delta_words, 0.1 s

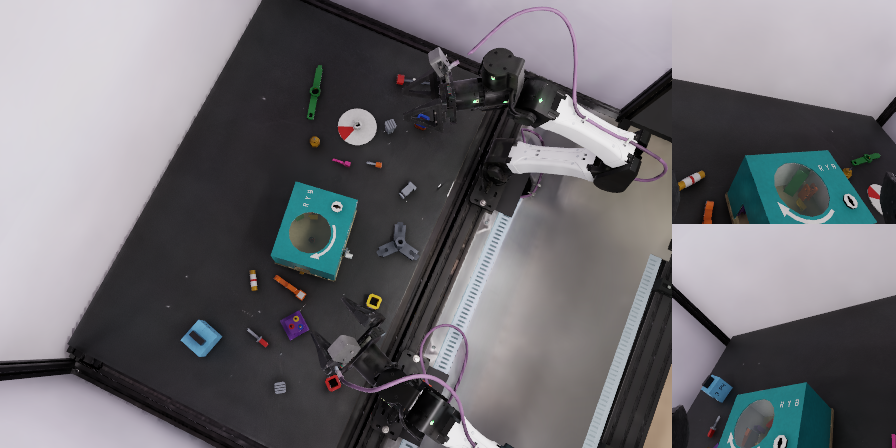R 152 1015 478, -98 21 -6, 6 53 85, 87. L -3 1056 51, -67 14 73, 63 -39 67, 87. Camera 1369, 0 98 22, 100 0 0

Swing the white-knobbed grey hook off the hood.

R right 2 down 2 away 1 tipaway 1 tipright 1 close 39 L left 1 near 1 tipnear 1 tipright 1 close 40
